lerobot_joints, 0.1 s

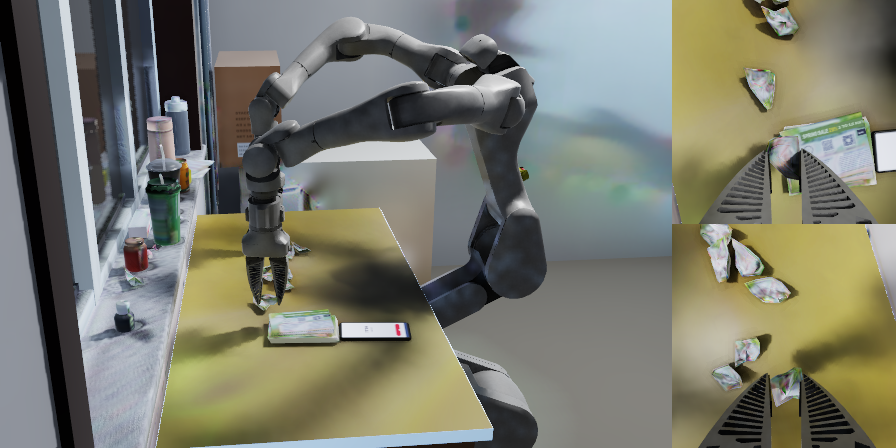R joints 46 -35 -137 -92 65 -46 41, 532 -214 76, 1 5 -100, 95 -30 0, 38. L joints -35 50 122 -94 -23 27 -66, 531 249 76, -1 -5 -100, -99 16 0, 38. Camera 531 1788 811, -9 -93 -34, -100 10 0
{"right_j1.pos": 46.4, "right_j2.pos": -35.5, "right_j3.pos": -137.0, "right_j4.pos": -91.6, "right_j5.pos": 65.4, "right_j6.pos": -46.3, "right_j7.pos": 40.8, "right_grip.pos": 31, "left_j1.pos": -35.3, "left_j2.pos": 50.0, "left_j3.pos": 121.6, "left_j4.pos": -94.0, "left_j5.pos": -23.4, "left_j6.pos": 26.8, "left_j7.pos": -65.6, "left_grip.pos": 32}

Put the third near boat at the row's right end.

{"right_j1.pos": 46.2, "right_j2.pos": -36.6, "right_j3.pos": -139.7, "right_j4.pos": -86.8, "right_j5.pos": 60.0, "right_j6.pos": -40.1, "right_j7.pos": 46.1, "right_grip.pos": 31, "left_j1.pos": -34.3, "left_j2.pos": 49.2, "left_j3.pos": 121.7, "left_j4.pos": -86.4, "left_j5.pos": -22.9, "left_j6.pos": 21.3, "left_j7.pos": -67.3, "left_grip.pos": 31}
